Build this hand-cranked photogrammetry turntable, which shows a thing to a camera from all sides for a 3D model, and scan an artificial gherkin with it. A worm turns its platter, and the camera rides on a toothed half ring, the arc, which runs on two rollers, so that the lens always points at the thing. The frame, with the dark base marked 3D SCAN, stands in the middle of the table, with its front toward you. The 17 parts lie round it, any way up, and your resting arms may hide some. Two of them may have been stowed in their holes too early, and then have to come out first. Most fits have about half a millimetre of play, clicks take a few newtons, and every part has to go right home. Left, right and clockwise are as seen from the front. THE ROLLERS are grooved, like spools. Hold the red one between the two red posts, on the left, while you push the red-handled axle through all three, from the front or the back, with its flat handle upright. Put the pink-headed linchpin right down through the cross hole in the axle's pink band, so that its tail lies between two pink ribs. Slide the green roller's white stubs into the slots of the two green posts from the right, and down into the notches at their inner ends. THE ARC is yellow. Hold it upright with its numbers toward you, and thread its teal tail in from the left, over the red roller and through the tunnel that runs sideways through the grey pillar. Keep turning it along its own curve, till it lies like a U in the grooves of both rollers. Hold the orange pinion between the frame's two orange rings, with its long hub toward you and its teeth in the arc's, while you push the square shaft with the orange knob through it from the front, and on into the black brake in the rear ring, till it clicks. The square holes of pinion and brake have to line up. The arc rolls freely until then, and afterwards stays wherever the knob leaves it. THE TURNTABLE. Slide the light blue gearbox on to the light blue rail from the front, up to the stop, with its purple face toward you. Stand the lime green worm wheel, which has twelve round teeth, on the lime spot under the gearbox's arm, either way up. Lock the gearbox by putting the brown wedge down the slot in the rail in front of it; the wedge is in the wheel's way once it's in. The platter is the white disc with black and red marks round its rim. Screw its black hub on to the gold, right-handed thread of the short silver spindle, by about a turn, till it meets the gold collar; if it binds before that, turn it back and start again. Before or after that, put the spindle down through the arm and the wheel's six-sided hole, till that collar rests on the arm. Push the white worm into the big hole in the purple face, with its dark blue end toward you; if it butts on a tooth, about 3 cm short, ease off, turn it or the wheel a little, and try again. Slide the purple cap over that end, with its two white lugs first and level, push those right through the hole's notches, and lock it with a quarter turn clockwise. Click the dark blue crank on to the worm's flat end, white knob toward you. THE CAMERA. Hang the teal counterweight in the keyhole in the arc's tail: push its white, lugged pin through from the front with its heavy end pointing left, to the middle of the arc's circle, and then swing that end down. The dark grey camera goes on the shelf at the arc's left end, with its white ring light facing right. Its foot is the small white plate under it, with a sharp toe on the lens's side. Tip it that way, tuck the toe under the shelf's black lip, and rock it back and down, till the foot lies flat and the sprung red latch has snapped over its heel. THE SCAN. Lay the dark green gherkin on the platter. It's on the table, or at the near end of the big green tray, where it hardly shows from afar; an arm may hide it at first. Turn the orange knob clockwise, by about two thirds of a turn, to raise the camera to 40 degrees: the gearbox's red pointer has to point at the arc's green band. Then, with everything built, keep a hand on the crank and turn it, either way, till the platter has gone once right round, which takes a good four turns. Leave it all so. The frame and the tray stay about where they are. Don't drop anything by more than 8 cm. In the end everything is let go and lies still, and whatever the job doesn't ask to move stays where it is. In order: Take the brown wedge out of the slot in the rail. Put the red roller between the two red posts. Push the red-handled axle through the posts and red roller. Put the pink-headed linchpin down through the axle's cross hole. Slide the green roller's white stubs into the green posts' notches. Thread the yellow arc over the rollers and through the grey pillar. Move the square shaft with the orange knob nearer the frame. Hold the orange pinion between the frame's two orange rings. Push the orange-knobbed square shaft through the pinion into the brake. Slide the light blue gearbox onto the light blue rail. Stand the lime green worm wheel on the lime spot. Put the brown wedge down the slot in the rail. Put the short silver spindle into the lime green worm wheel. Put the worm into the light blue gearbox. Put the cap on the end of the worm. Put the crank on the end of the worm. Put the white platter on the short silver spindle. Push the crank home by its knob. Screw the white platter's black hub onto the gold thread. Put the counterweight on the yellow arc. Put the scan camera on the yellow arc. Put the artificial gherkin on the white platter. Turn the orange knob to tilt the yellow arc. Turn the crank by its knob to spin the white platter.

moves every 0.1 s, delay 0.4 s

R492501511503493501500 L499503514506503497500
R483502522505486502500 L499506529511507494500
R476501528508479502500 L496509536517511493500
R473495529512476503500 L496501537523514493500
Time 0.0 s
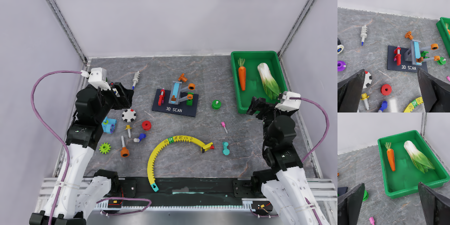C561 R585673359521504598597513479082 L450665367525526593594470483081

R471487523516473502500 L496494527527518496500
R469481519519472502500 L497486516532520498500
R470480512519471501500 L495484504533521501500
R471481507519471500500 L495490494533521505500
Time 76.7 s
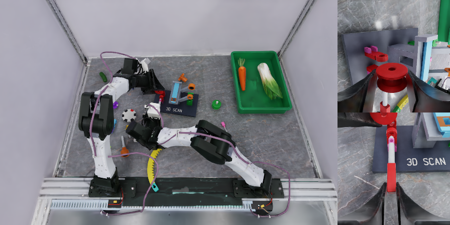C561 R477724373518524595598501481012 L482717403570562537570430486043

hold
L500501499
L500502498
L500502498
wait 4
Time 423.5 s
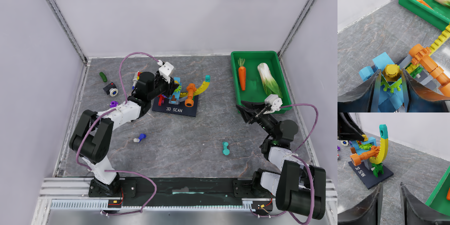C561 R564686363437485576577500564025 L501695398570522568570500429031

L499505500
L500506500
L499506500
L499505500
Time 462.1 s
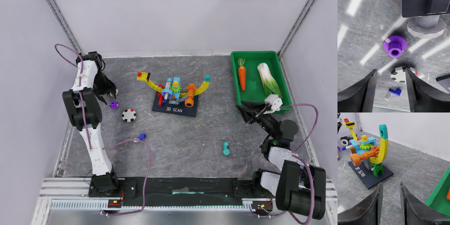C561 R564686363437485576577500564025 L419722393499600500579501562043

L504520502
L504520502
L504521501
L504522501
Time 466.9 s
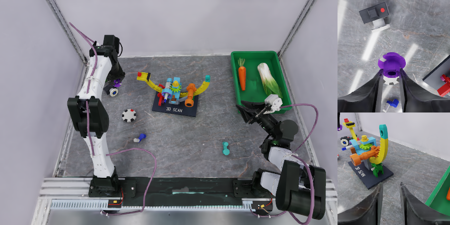C561 R564686363437485576577500564025 L433697405476588541590504543023

L525452523535501508490
L526450521536500506490
L528451516537499504490
L530451513538498502490
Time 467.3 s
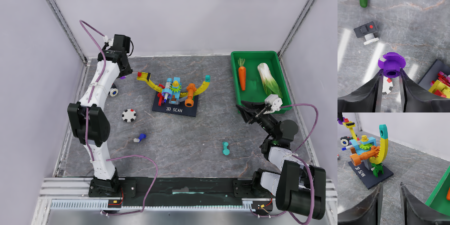C561 R564686363437485576577500564025 L441689409472573562592503538023

L531454506538498498490
L531456502538497495490
L530460494537497492490
L530463489537497489490
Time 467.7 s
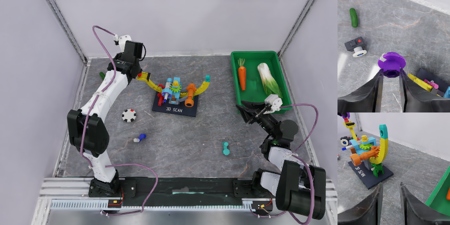C561 R564686363437485576577500564025 L452682410472554579594498535023

L528469482535498486490
L525473478534498483490
L516473484528497484490
L513477482526498482490
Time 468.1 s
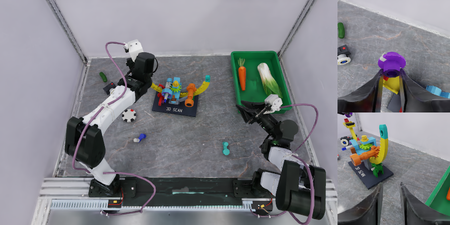C561 R564686363437485576577500564025 L464679405475533591594487530023

L512482479524499480490
L510489475522500481490
L512493472520503480490
L510495472519504478490
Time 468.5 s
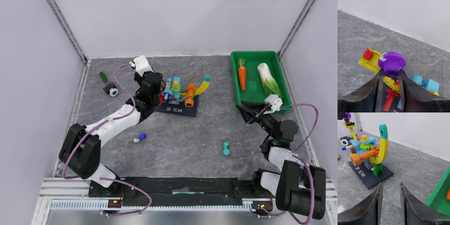C561 R564686363437485576577500564025 L473680398480516597593473524023

L509498470518505478490
L509501469515507477490
L509503470513508478490
L508505470512510478490
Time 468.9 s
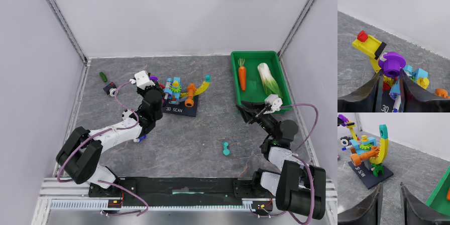C561 R564686363437485576577500564025 L476685388485507599590460516023

L506497479511507481490
L508501480508509482490
L512505481506512483490
L514517476503515484490
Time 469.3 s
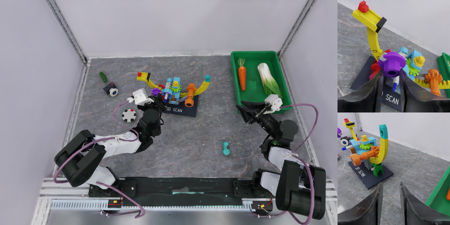C561 R564686363437485576577500564025 L479693377494502600585448506023

L516521478500516487490
L518518482499516488490
L517513487500514489490
L515508490500512490490
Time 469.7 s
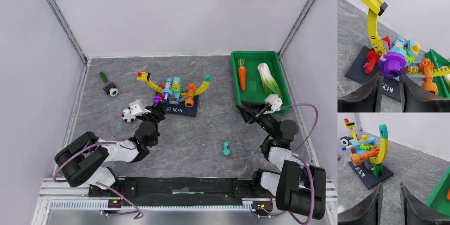C561 R564686363437485576577500564025 L480699370502500600579439499023

L512502497501508492490
L508494503503505493490
L507492508503503494490
L506492510503503495490
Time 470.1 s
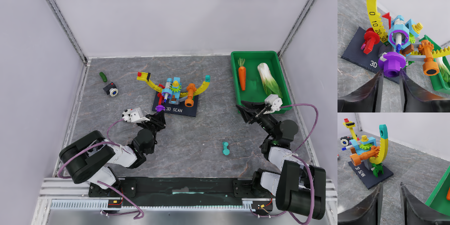C561 R564686363437485576577500564025 L483707366513504599575434493023

L505490510504502495490
L504488512504501495490
L505489512504501495490
L505488514504501495490
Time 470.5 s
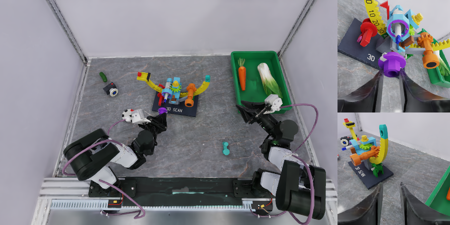C561 R564686363437485576577500564025 L484708365517505598573433491023

L505489515504501496490
L504489512504501496490
L504489509504501496490
L503489507504501496490
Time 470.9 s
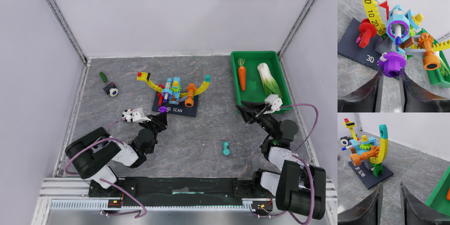C561 R564686363437485576577500564025 L485708367518505598573432490023

L503490507504501496490
L502490507504500496490
L502489507504500496490
L502489506504500496490
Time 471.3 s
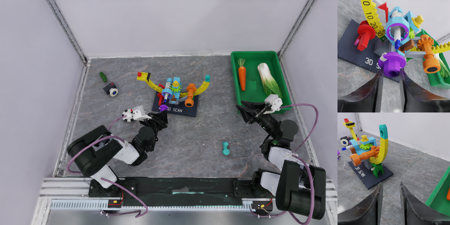C561 R564686363437485576577500564025 L485708369518505598573432490023

L502490503503501497490
L501495501
hold
hold
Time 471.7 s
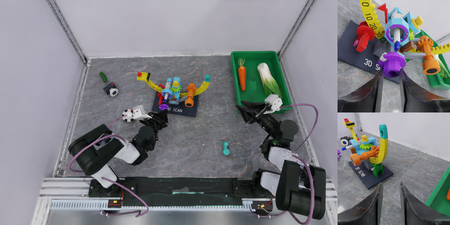C561 R564686363437485576577500564025 L486707370518503598571431489023

hold
hold
hold
L499501501
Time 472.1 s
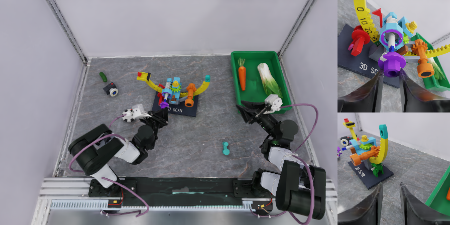C561 R564686363437485576577500564025 L486705370519501598570430487024

L499501502
L500501503
L501500503
L501500502
L501501502
L501503501
L501503501
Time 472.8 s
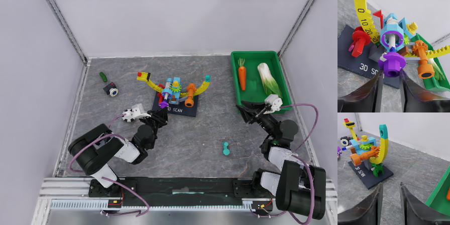C561 R564686363437485576577500564025 L486705371519501598570429487024

L501502500
L501502500
L501503500
L501503500
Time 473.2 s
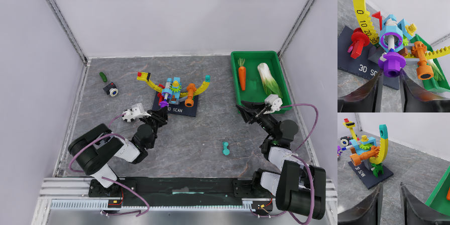C561 R564686363437485576577500564025 L486705371519500598569429487024

L501502500
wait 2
L500501501
hold
L501500502
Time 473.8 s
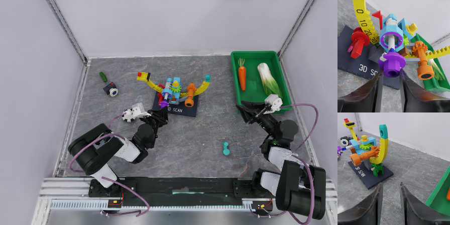C561 R564686363437485576577500564025 L486705372519501598570430487024

L500501503
L500501504
L499501504
L500500503
hold
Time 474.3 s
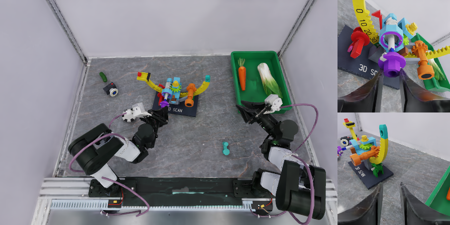C561 R564686363437485576577500564025 L486705372519501598570430487023

hold
hold
hold
L499500502
